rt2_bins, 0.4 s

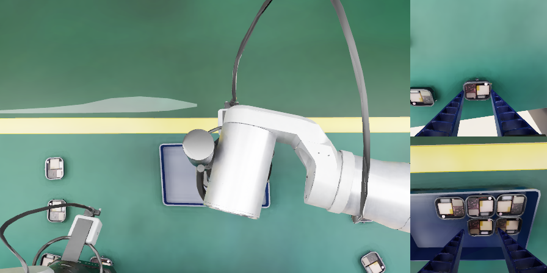R 300 -37 27, 0 0 -100, 2 -100 0, 56. L 119 220 18, 0 -1 -100, -17 -99 1, 44. Camera 300 5 709, 11 1 -99, 0 -100 -1

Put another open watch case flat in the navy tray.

0 128 128 128 128 128 128 137 128 128 128 128 128 128 177
